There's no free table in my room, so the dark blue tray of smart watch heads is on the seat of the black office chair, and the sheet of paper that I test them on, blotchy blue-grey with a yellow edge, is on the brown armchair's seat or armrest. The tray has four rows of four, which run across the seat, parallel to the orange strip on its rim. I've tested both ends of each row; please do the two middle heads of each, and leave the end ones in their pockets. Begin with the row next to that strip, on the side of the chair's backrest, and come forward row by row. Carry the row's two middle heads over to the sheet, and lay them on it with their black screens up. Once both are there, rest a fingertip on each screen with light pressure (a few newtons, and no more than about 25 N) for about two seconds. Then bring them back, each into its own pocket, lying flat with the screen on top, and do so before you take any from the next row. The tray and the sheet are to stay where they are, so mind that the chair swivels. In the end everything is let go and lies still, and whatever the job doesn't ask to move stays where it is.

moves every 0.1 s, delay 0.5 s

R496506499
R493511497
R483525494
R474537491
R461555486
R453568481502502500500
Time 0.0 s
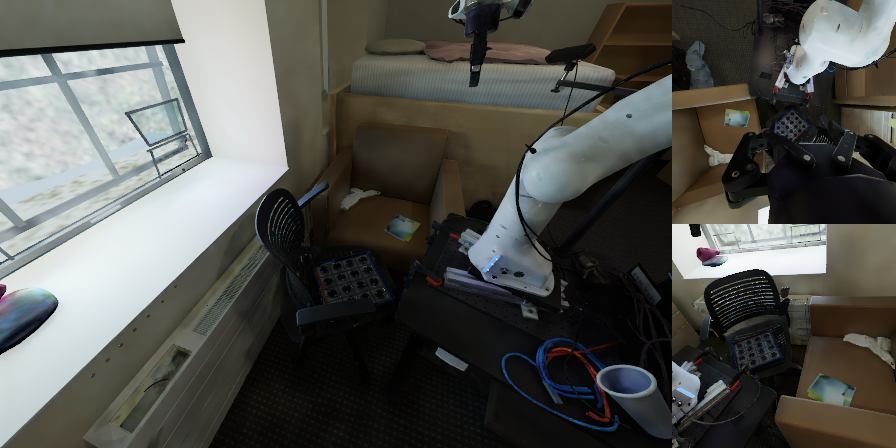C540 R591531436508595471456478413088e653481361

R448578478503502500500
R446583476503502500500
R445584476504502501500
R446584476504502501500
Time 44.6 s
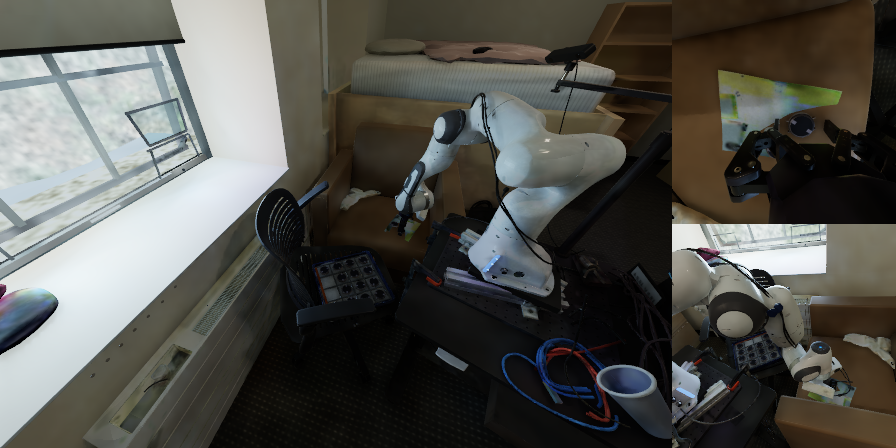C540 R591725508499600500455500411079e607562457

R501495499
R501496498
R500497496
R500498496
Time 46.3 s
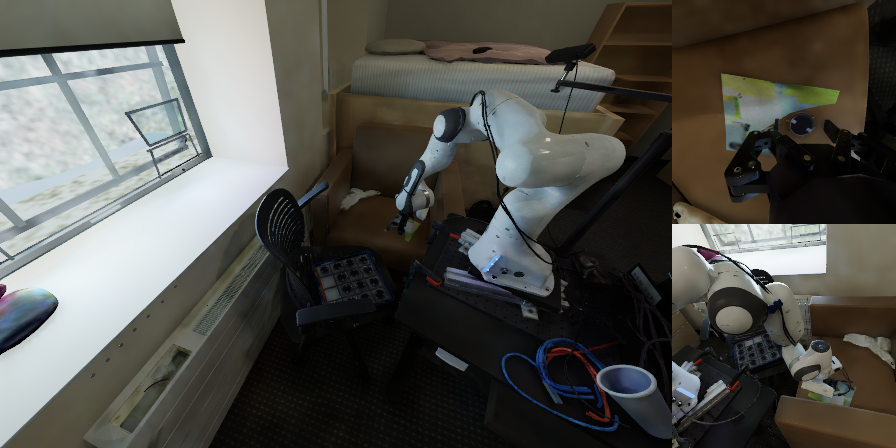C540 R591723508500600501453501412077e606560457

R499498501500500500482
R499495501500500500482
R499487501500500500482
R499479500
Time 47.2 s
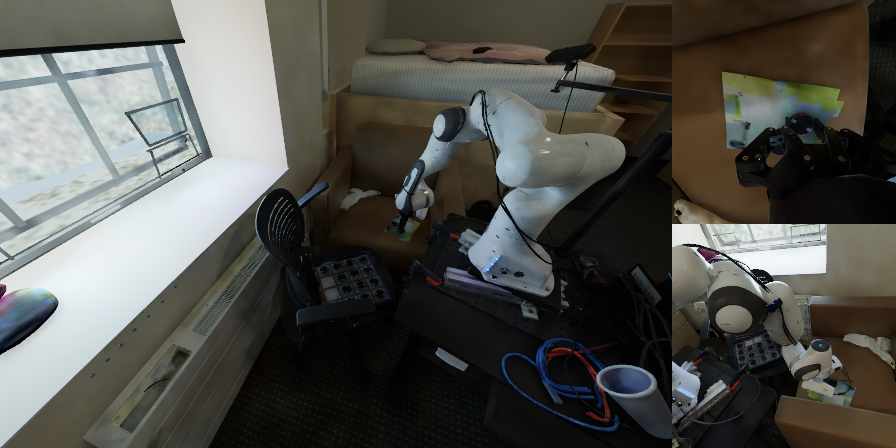C540 R591722508500600501453501412045e606558457

R445457430
R441471424
R442481423
R443488426501501498490
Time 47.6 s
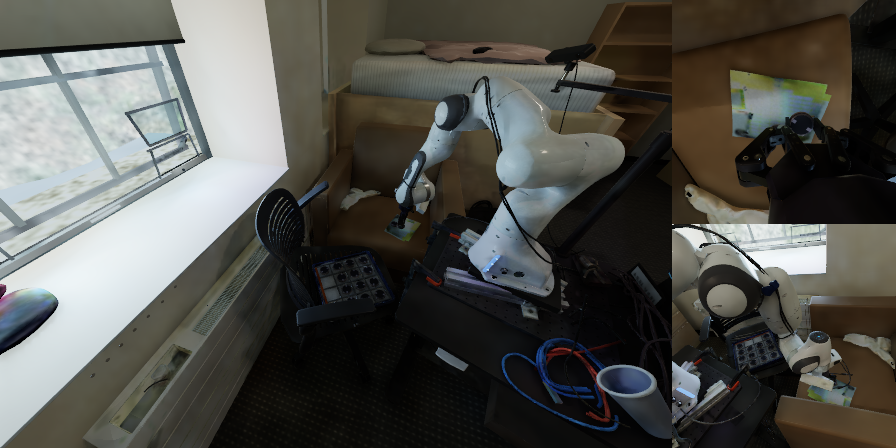C540 R588711506500600501453501411045e603548456

R443492430
R442493434
R441494436
R440494437
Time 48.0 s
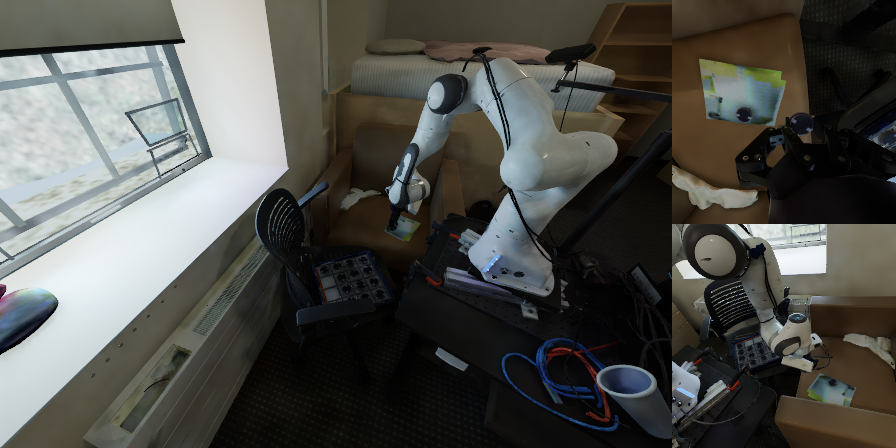C540 R570701487500600499454499411045e590535450

R440495437503500500490
R438495437
R436496436502501500490
R435496436
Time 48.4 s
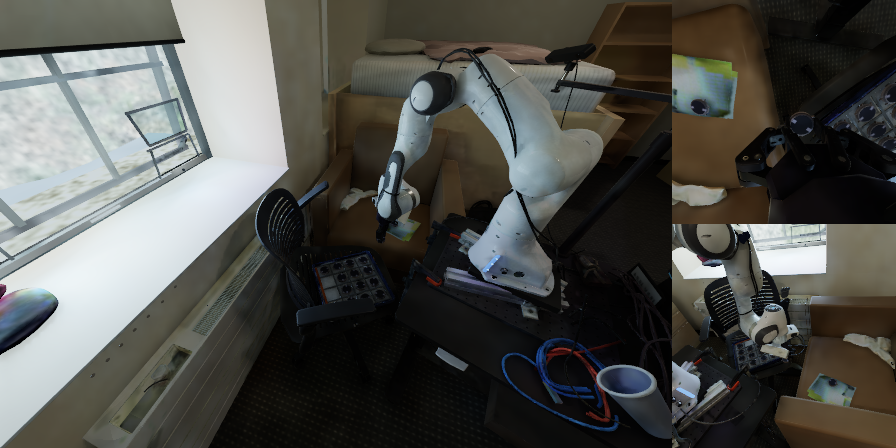C540 R551699463502600498454499411045e572532439

R434498437
R433501437
R433503438
R437509444500501499490
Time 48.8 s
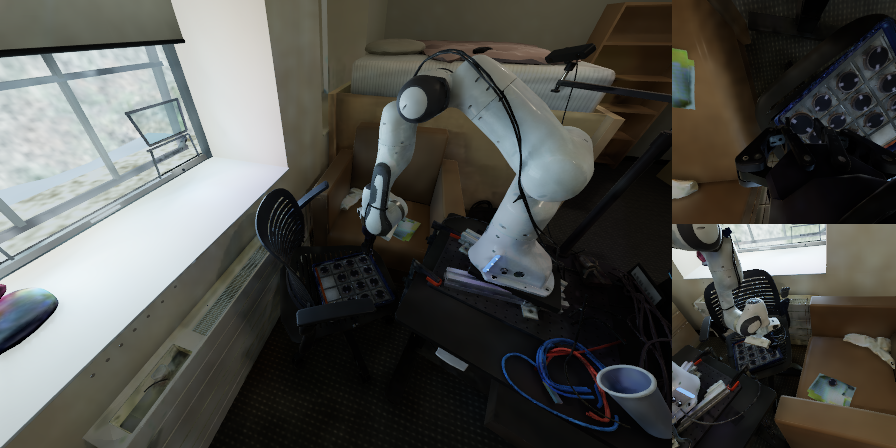C540 R533699442503600499454501411045e556531423

R442514451
R453522464
R462529474
R474534487
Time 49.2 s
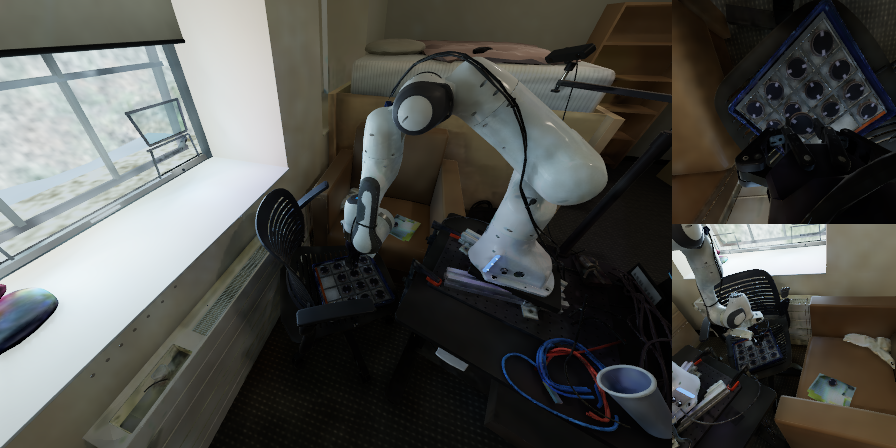C540 R515698420503600500454501411045e546531404

R481537495
R488536502
R491533504
R492529505
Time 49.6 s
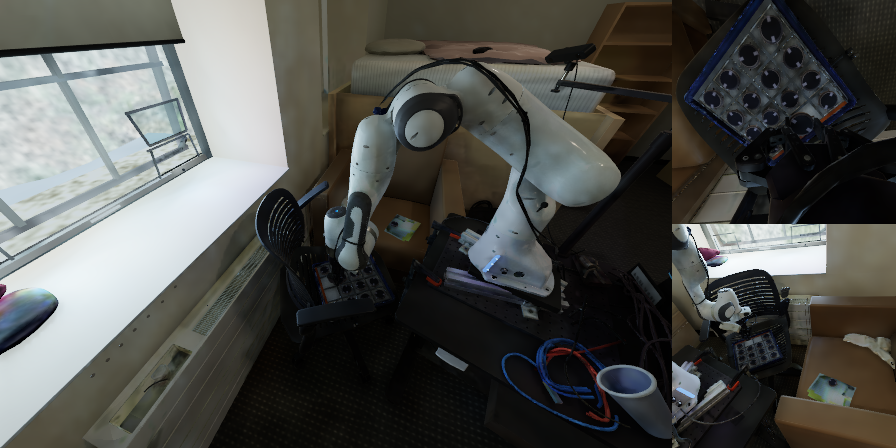C540 R500698402503600500454501411045e542533389

R492526504
R492523504
R493522503
R494520503
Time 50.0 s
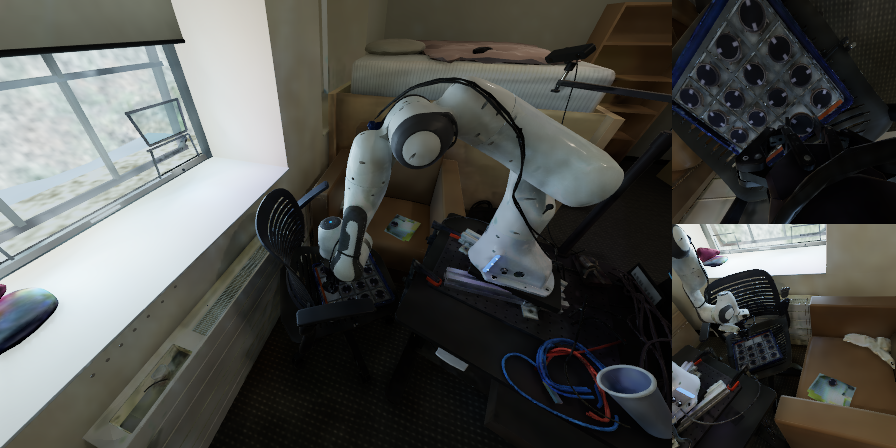C540 R496705398504600500454502411045e540540385

R494519503
R494515503
R494513503
R494511503
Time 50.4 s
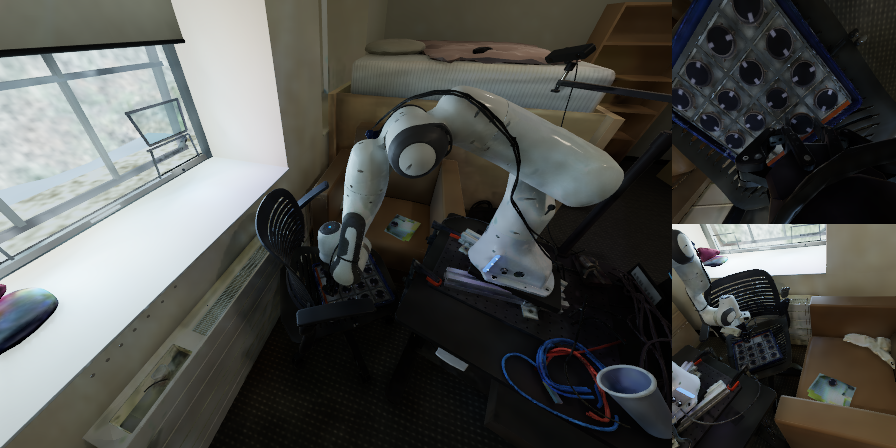C540 R496710399504600500454502411045e539545385

R494509503
R494509503
R495509503
R496509503
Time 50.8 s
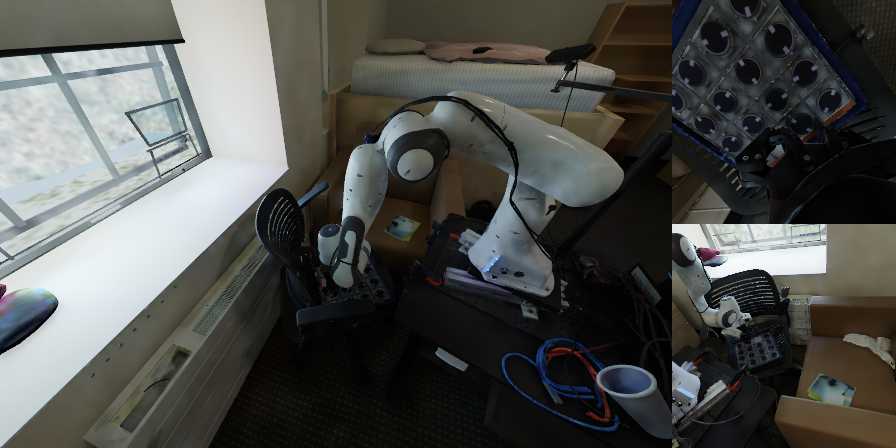C540 R496712399504600500454502411045e539547386

R498507502
R499504501
hold
hold
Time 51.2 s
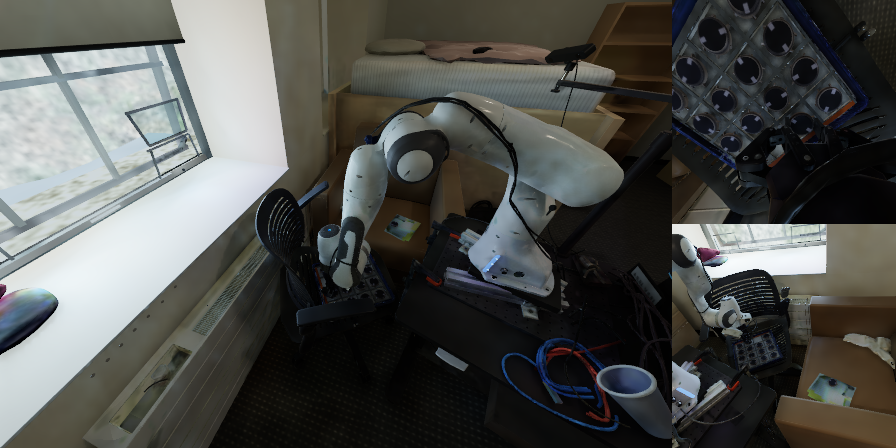C540 R495713399504600500454502411045e539548386

hold
hold
hold
hold
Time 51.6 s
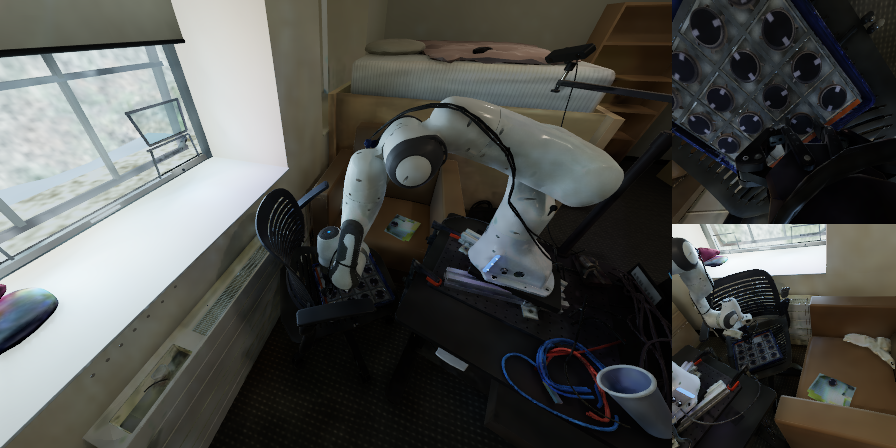C540 R494715400503600501453502412045e539550386

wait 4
R501498499500500500535
R500498499500500500535
R500495499500500500534
R501492499500500500525
R501483500500500500516
R502475501500500499506
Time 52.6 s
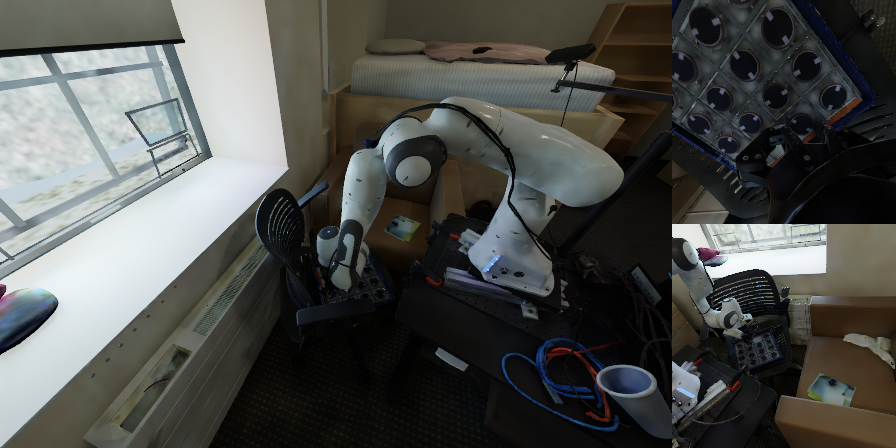C540 R494715400503600501453502412045e539551386

R512467513
R522461525
R539464546
R552468561
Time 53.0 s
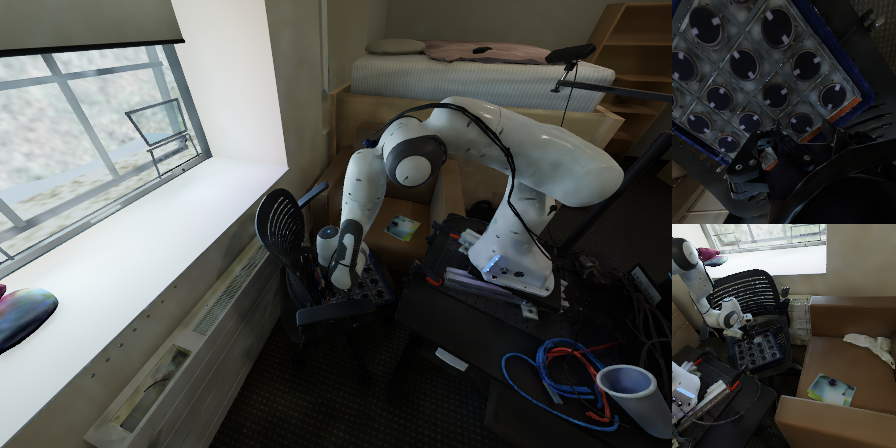C540 R494715400503600501453502412076e539550386

R560476572500497501500
R563482576500496502500
R563488575500496503500
R560491571500496503500
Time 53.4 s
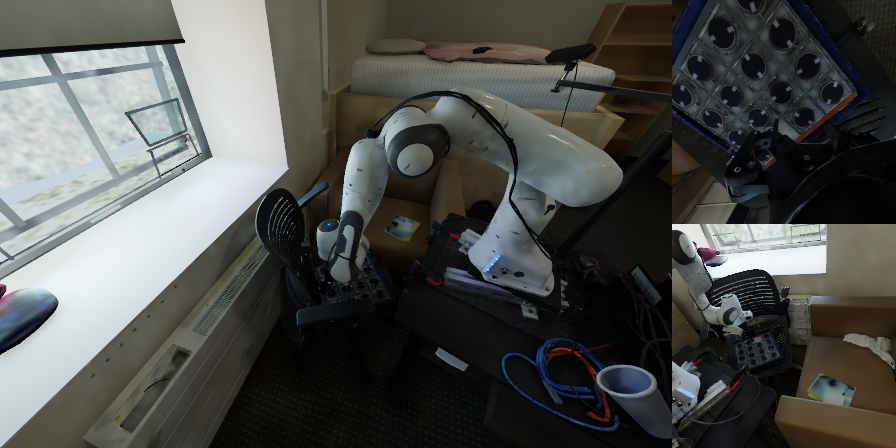C540 R495709404504600500451502413079e540544389

R556492569500496504500
R553493568500495504500
R551493569500495504500
R551494570500495504500
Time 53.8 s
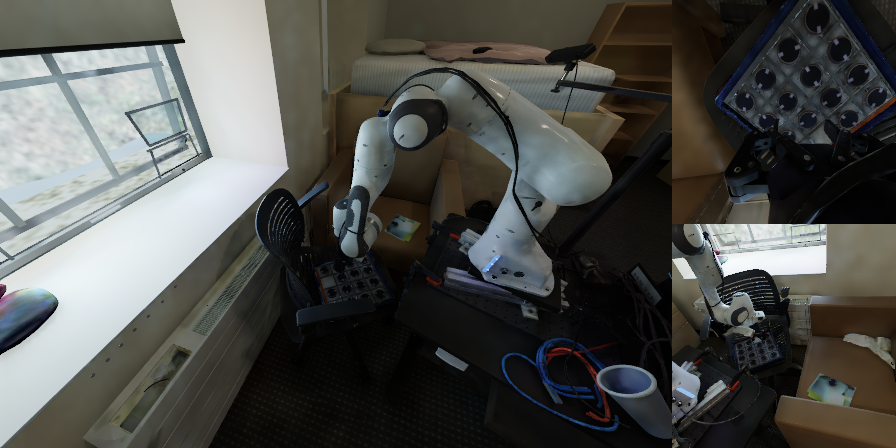C540 R512703426506600500450503413079e545537404

R550494571501496504500
R549495573501496504500
R547496575501496504500
R547498576500495503500
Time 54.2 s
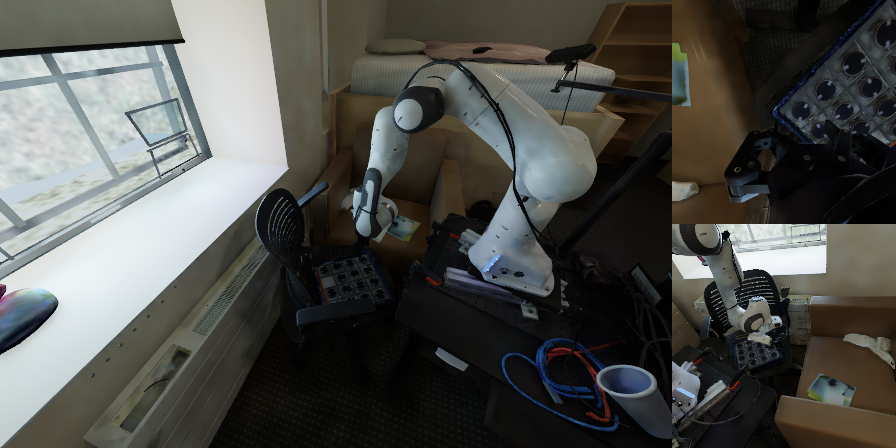C540 R529703447505600500450503414079e554535422

R547500577500495503500
R547503578500495503500
R546511578500496503500
R546519578501496503500
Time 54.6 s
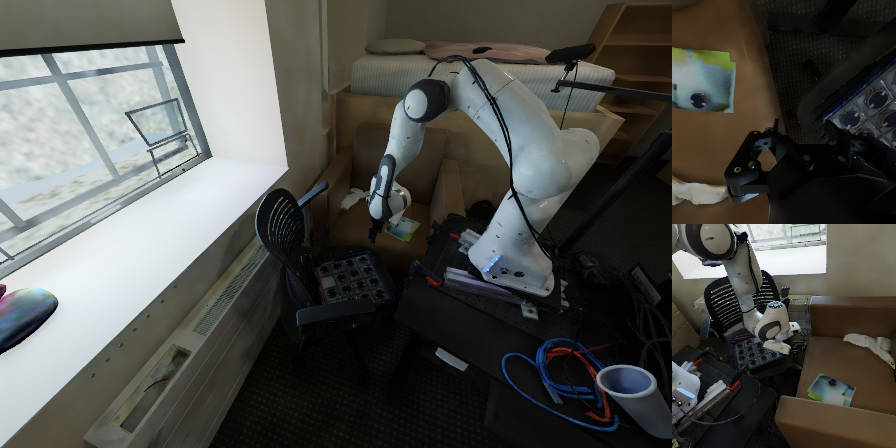C540 R550701472504600500450502414079e570535439

R540534572501496502500
R534546566501495502500
R520557550501495502500
R509563537502495502500
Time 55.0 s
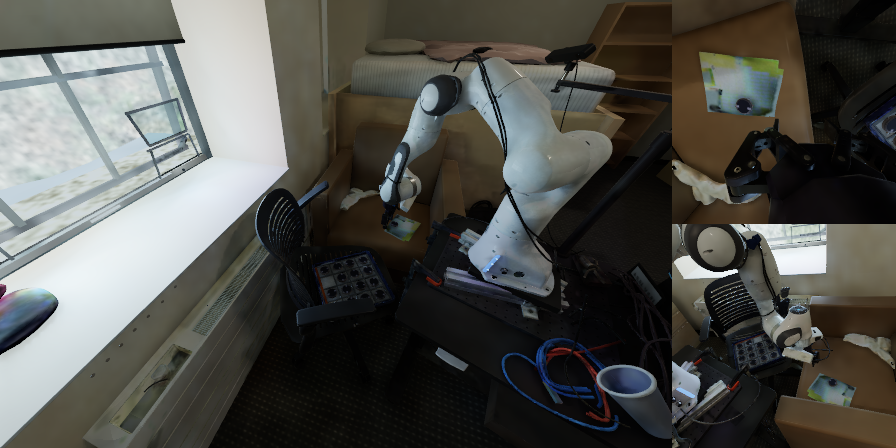C540 R567699495502600500450501413079e587536449

R499559524502496502500
R494552516502496501500
R492539512502496501500
R492529511502496501500
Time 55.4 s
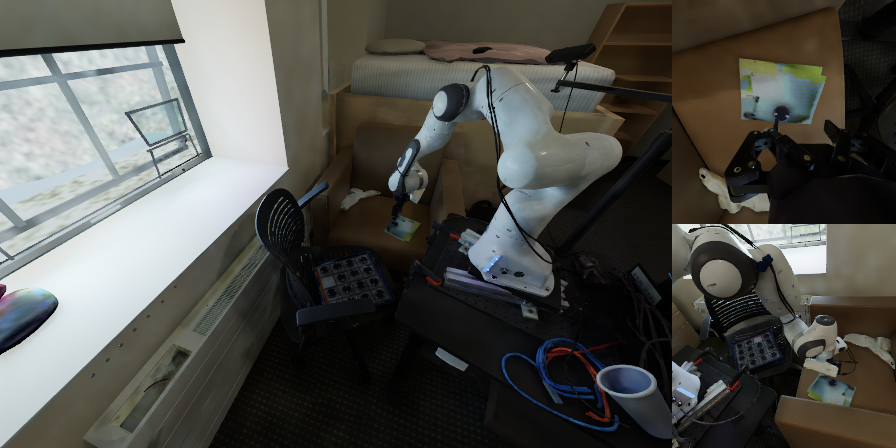C540 R583704515501600499450500414079e600544456

R493519510502496500500
R494513508502496500500
R495509506502495500500
R495507505502495500500
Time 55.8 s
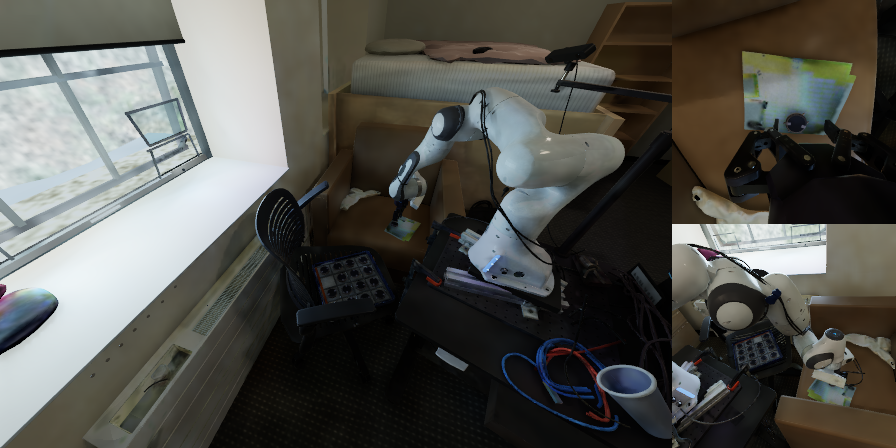C540 R586718520500600498450499413079e604560457

R495507504502495500500
R495507503501496500500
R496507502501497500500
R497505501
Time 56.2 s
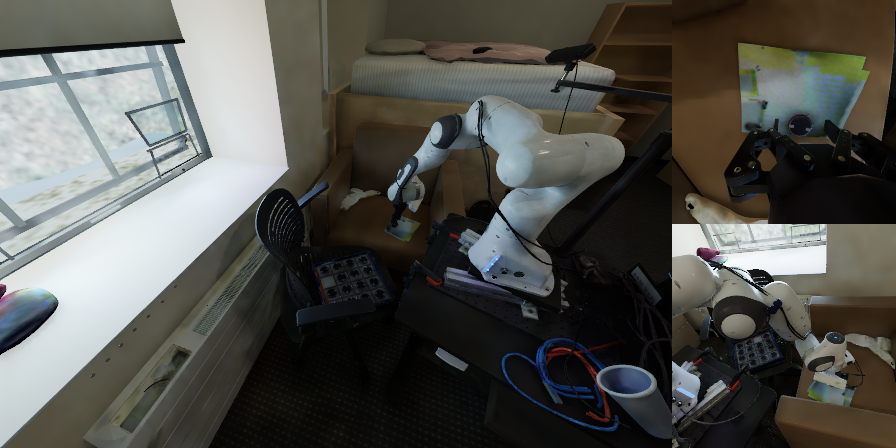C540 R585722522500600499450499414079e604565456

R499503501
hold
hold
hold
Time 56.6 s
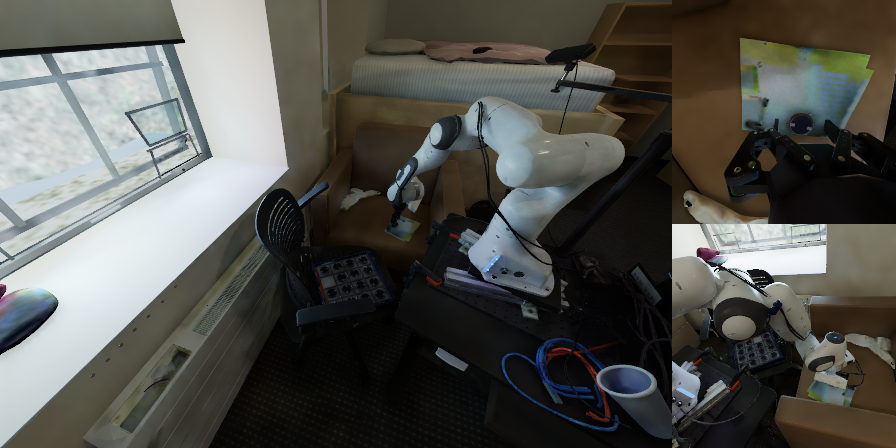C540 R585722523500600500452500412079e604567456

hold
hold
hold
R500499500500500500460
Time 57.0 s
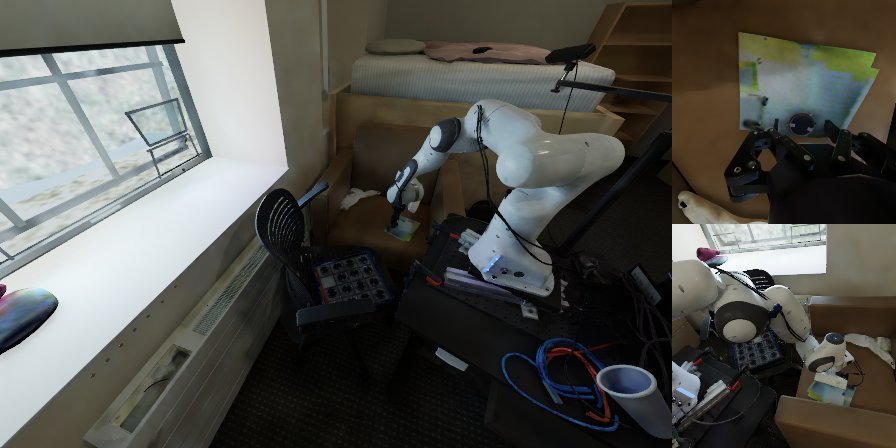C540 R584724523500600500453500412079e604568456

R500499500500500500460
R499499500500500500460
R499499501500500500460
R499499501500500500470
R500499501500500500480
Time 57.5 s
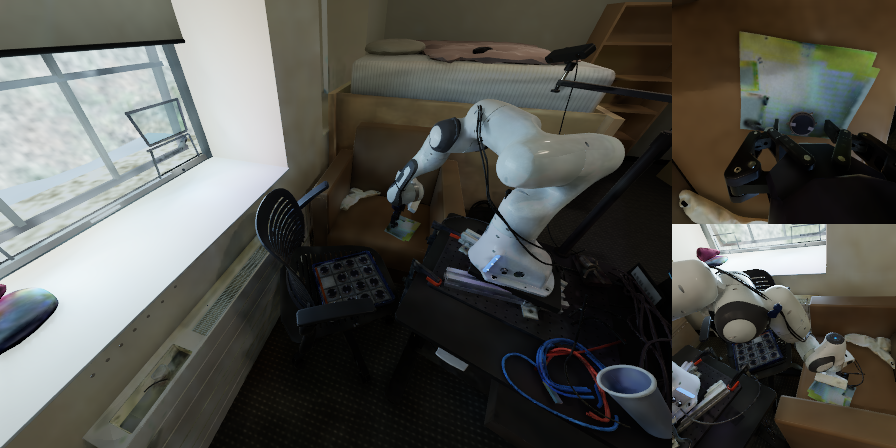C540 R584724523500600500453500412077e604568456

R500496501500500500481
R500492501500500500481
R499483500500500500481
R499474499
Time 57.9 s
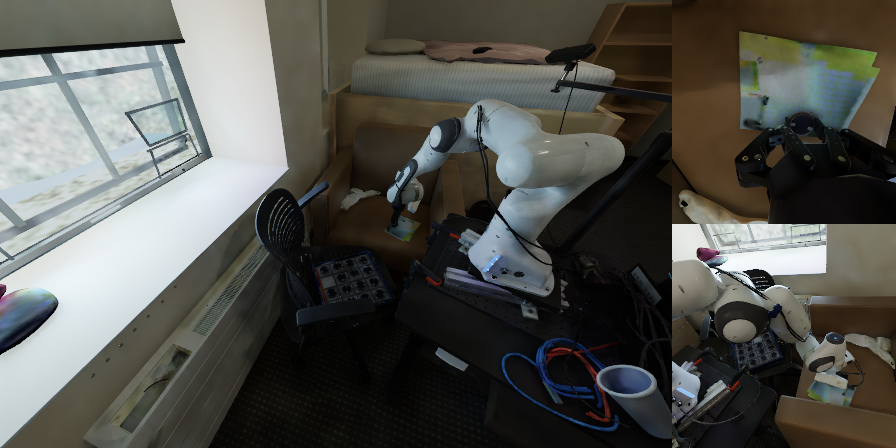C540 R584724523500600500453500412046e604568456

R495457492
R491443483
R476436464
R464433446
R450444427
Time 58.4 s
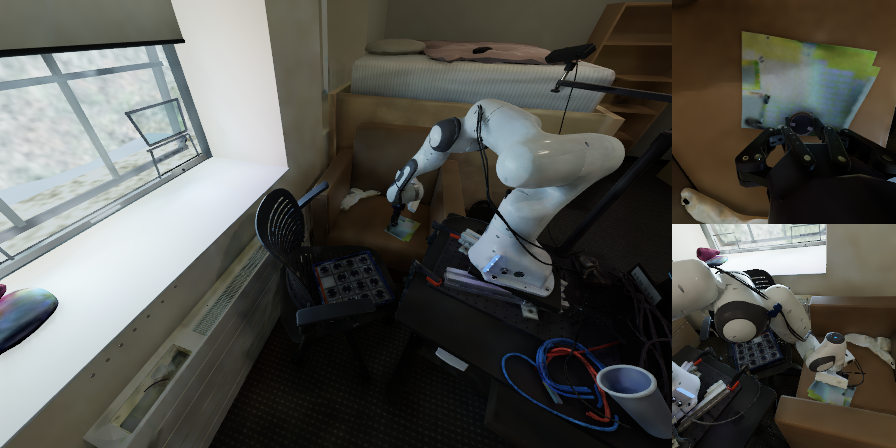C540 R584723524500600501453501412045e604567456

R444456415499502498490
R442469409499503497490
R445479410500504497490
R448484415501504497490
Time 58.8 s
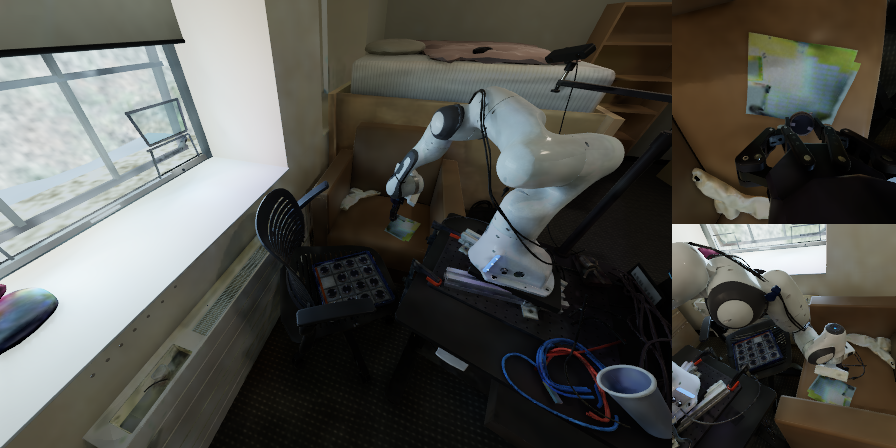C540 R581713524499600501455501411045e603558457

R450487420502505497490
R450487424502505497490
R449487427502505497490
R448487429502505498490
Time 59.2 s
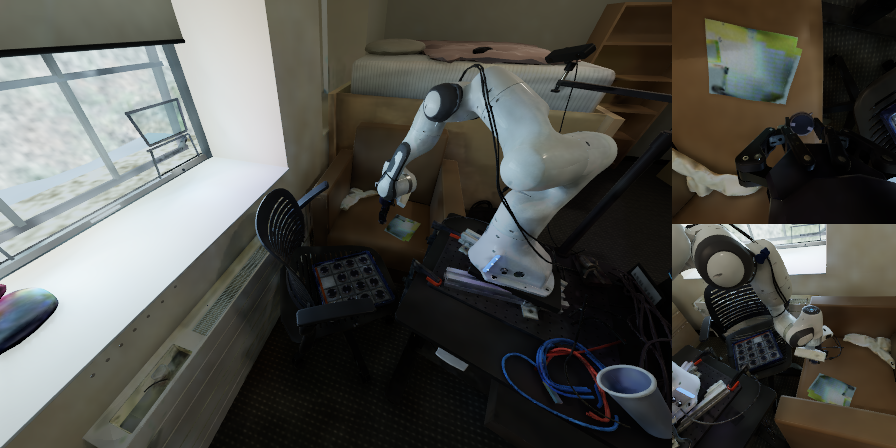C540 R559702501499600499457499410045e589541451

R447487431503505498490
R447488432503505498490
R446489433503505498490
R445491433503505498490
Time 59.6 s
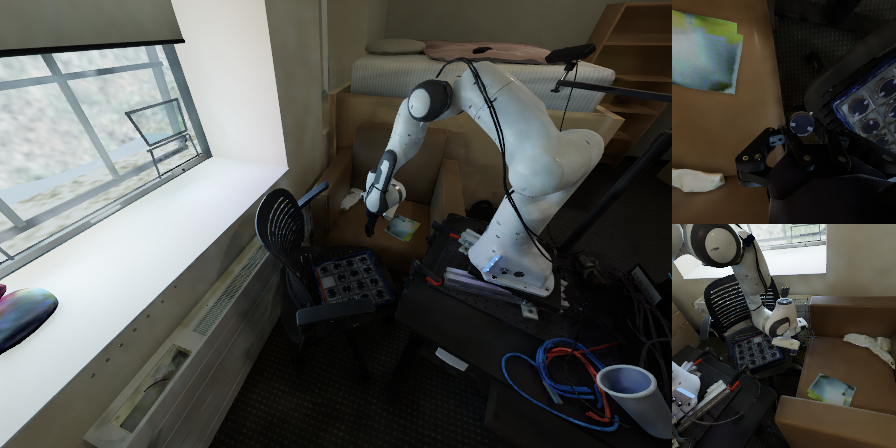C540 R541701478500600498457498410045e573537442

R444493434503505498490
R446497440502505498490
R448502445502505498490
R457510457502505498490
